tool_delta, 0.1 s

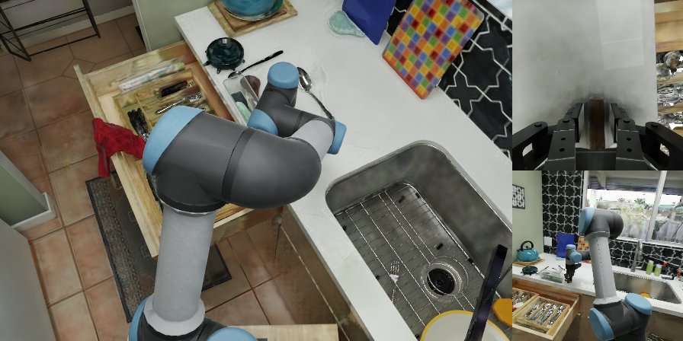R 67 1038 709, 0 100 0, -94 0 -34, 27. Camera 1058, 0 86 51, 100 0 0

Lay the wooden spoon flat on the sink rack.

R501500499500500499473
